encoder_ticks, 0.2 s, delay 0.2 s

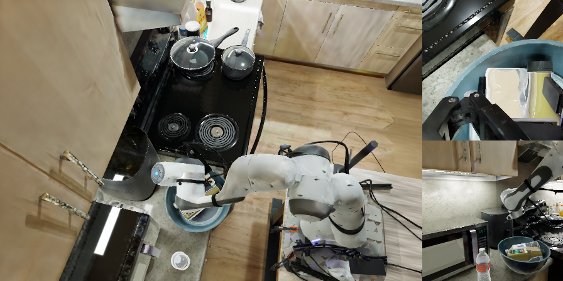R joints 9 24 -10 -102 -17 101 -41, 537 -88 115, -39 -35 -85, -73 68 6, 66. Camera 425 314 1290, 9 -44 -89, -98 -19 -1
2145,2316,1937,890,1854,3196,1579,66

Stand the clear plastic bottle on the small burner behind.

2147,2356,1942,900,1859,3225,1593,66
